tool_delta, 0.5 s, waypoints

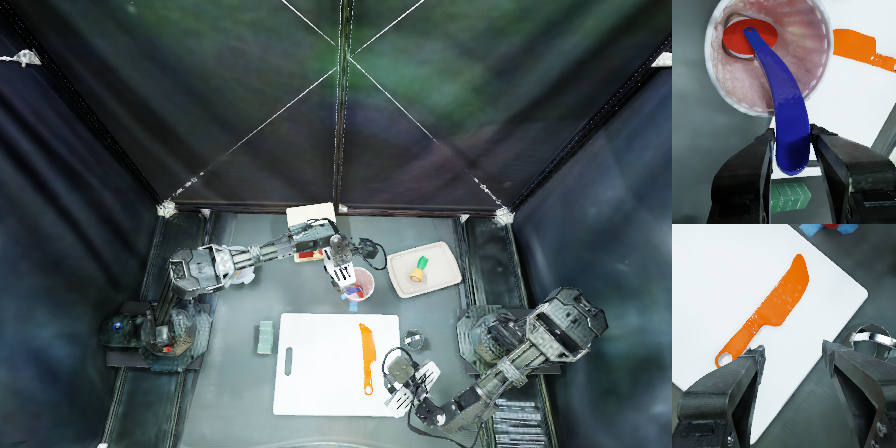R 167 1009 72, -36 76 54, 75 -11 65, 41. L 26 996 286, 13 94 -33, 34 -35 -87, 26. Camera 1134, 2 90 44, 100 -2 0

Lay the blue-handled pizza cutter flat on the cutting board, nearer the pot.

R506575495538487448499 L467528422496531512474
